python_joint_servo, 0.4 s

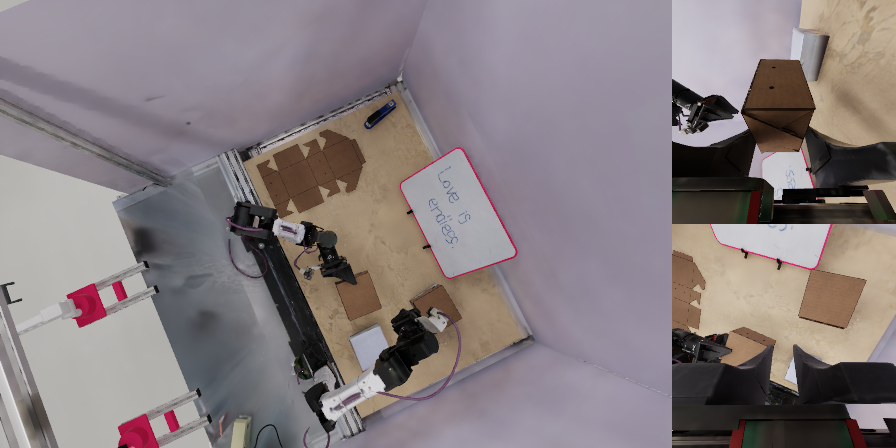R joints 7 89 103 -64 -14 -2, 358 -218 296, 57 32 -76, 30 -94 -17, 32. L joints -39 98 35 49 55 100, 247 -51 151, -9 -99 -14, -3 15 -99, 75. Camera 236 43 1490, 4 8 -100, 89 -45 0
right.servo_j([0.125, 1.554, 1.797, -1.125, -0.242, -0.041])
right.gripper.move(0.032)
left.servo_j([-0.680, 1.705, 0.602, 0.848, 0.962, 1.753])
left.gripper.move(0.075)

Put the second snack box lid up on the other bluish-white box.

right.servo_j([0.043, 1.530, 1.894, -1.256, -0.182, -0.156])
right.gripper.move(0.040)
left.servo_j([-0.753, 1.747, 0.647, 0.910, 0.953, 1.710])
left.gripper.move(0.065)
